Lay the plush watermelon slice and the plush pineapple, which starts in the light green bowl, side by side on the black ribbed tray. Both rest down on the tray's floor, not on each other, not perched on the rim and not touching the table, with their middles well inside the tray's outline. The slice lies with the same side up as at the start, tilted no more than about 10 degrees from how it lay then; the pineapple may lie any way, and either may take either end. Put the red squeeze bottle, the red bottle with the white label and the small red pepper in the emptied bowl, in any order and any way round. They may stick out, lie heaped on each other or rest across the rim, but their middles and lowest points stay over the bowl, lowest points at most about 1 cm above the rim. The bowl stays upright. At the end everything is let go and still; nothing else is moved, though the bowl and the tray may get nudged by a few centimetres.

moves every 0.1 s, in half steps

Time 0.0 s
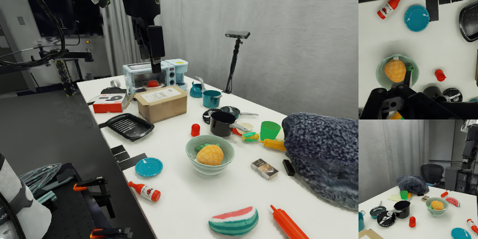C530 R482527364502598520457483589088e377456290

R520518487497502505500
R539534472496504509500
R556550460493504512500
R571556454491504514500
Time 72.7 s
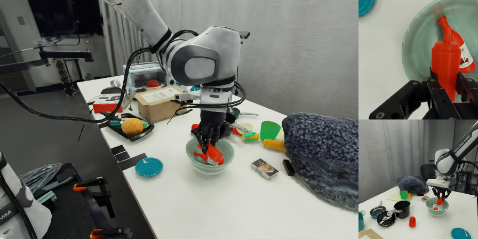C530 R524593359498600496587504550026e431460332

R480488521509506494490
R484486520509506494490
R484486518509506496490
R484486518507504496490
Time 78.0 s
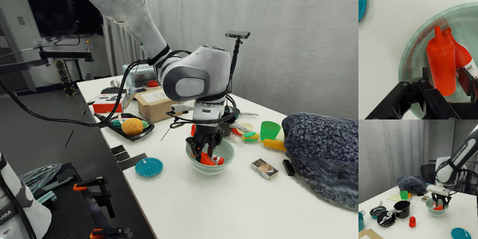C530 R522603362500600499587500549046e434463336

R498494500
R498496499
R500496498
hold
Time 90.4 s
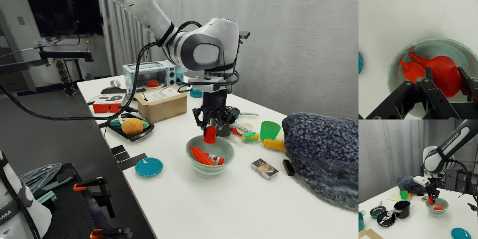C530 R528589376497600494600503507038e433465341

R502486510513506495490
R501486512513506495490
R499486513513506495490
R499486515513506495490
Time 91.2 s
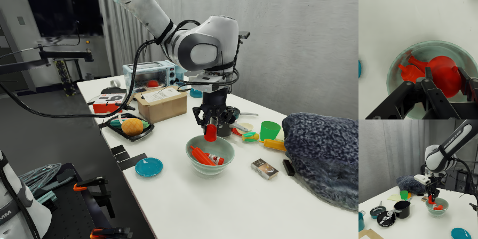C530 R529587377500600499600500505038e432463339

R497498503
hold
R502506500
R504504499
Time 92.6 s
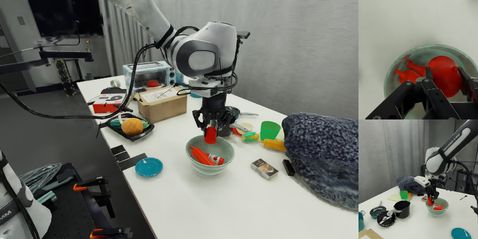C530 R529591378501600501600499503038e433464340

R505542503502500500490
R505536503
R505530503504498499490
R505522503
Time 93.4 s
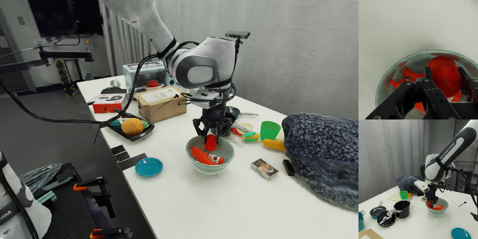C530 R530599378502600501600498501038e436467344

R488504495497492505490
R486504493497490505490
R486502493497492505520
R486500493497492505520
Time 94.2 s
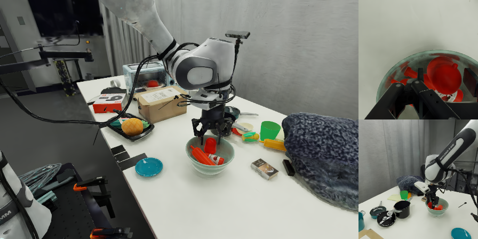C530 R529600377501600500600499503058e436468344

R491496496499494502500
R495496497
R497494497
R498494499
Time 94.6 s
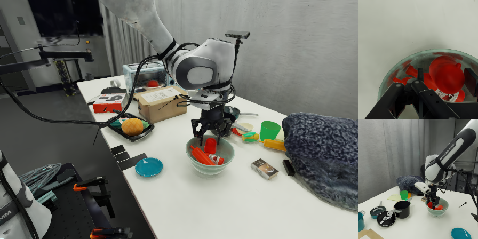C530 R528600377500600500600500505058e436468344

R498494499
R498494499
R498494500
R498496500
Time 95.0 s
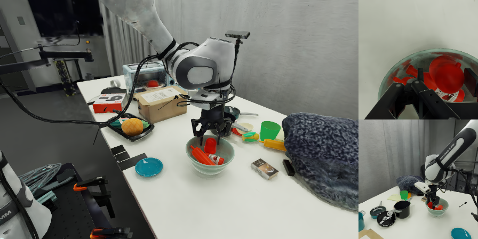C530 R528600377500600500600500505058e436468344

R498496499
hold
hold
hold
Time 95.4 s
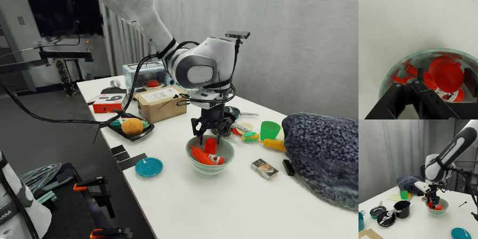C530 R528599377500600500600500505058e436467343

hold
hold
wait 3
R500488502
R500474502
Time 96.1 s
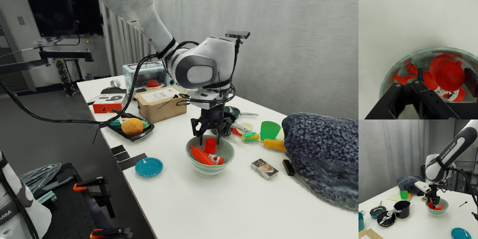C530 R528599377500600500600500505058e436467343

R500448502
R498426500
R499394502500504502511
R499370504500504502511
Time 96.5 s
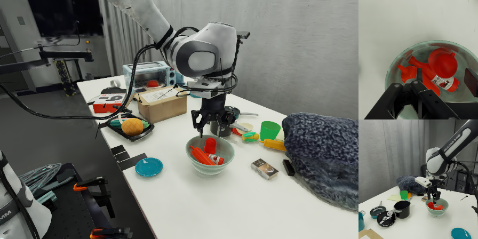C530 R528591376500600499600500507061e433464340

R501372506500504502515
R501382506500506500507
R501396506500506500517
R503408505498506500512
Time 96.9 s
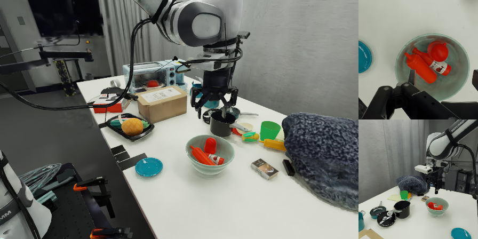C530 R528570376499600500600500507083e427458331

R504438507498504500509
R506466509
R508488508
R508500508
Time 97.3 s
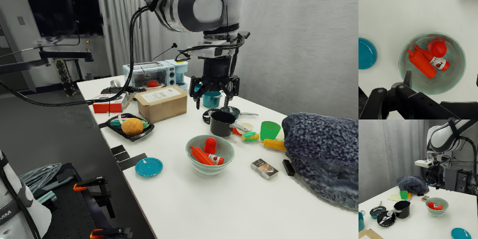C530 R527564376499600501600501507088e425457328

R510500508
R510500508
R510500508
R510502506
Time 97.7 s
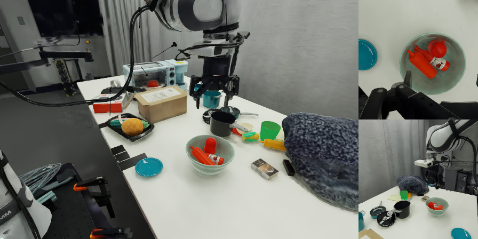C530 R527564377499600500600501506088e425457329

R509504504
R507504502
R504502501
hold
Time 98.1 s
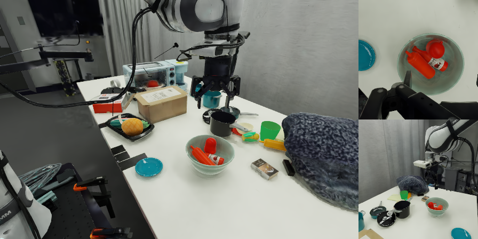C530 R528565377499600499600501505088e426458330

hold
hold
hold
hold
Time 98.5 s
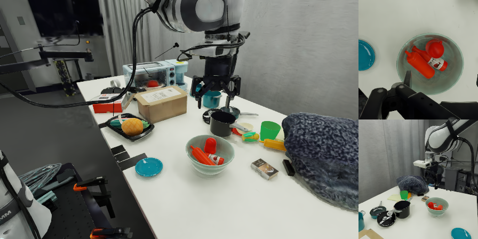C530 R529565377500600499600501505088e426458330

hold
hold
hold
hold
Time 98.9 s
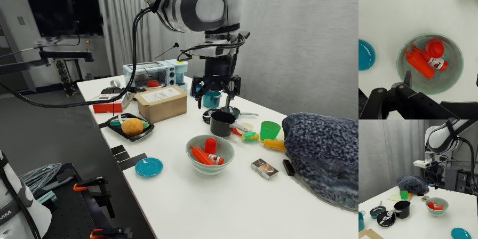C530 R529565377500600499600501505088e426458330

hold
hold
hold
hold
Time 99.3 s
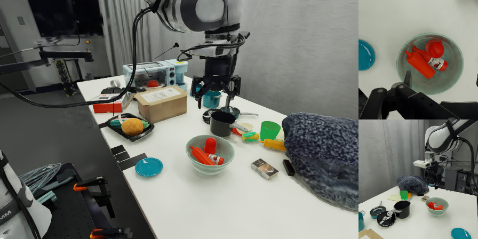C530 R529565377500600499600501505088e426458330

done
